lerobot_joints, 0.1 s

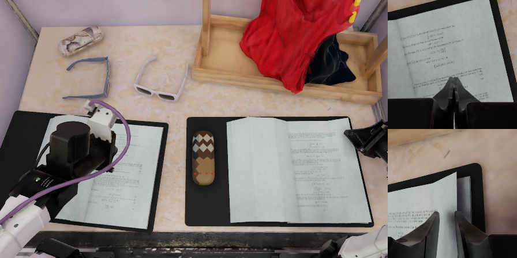R joints -42 104 38 24 -52 2, 350 -444 44, 87 27 -41, 0 -84 -55, 18. L joints -20 59 35 -17 0 0, 275 209 124, 71 -25 -66, -34 -94 0, 0. Camera 3 -17 841, 41 3 -91, 1 -100 -3
{"right_j1.pos": -42.3, "right_j2.pos": 103.6, "right_j3.pos": 38.2, "right_j4.pos": 23.8, "right_j5.pos": -51.5, "right_j6.pos": 1.9, "right_grip.pos": 21, "left_j1.pos": -19.5, "left_j2.pos": 58.8, "left_j3.pos": 34.6, "left_j4.pos": -17.0, "left_j5.pos": 0.2, "left_j6.pos": 0.1, "left_grip.pos": 0}

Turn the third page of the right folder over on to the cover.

{"right_j1.pos": -38.9, "right_j2.pos": 104.4, "right_j3.pos": 48.8, "right_j4.pos": -3.2, "right_j5.pos": -50.7, "right_j6.pos": -5.1, "right_grip.pos": 21, "left_j1.pos": -19.5, "left_j2.pos": 58.8, "left_j3.pos": 34.6, "left_j4.pos": -17.0, "left_j5.pos": 0.2, "left_j6.pos": 0.1, "left_grip.pos": 0}
